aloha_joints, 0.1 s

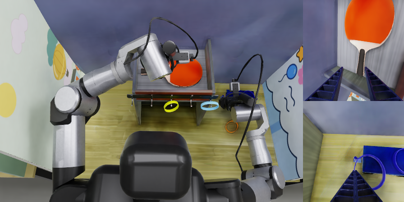R joints -22 -46 6 -85 -45 56 -85, 509 -386 92, 64 6 -77, 6 -100 -3, 3. L joints -112 32 -55 -73 73 95 109, 500 -37 441, 48 -14 -87, -88 -9 -47, 47. Camera -24 -26 1255, 41 2 -91, 2 -100 -2
[-1.950, 0.556, -0.965, -1.271, 1.274, 1.651, 1.906, 0.45, -0.384, -0.801, 0.102, -1.485, -0.789, 0.976, -1.483, 0.03]

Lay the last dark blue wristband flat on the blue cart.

[-1.950, 0.556, -0.965, -1.271, 1.274, 1.651, 1.906, 0.46, -0.517, -0.783, 0.123, -1.316, -0.769, 0.968, -1.500, 0.00]
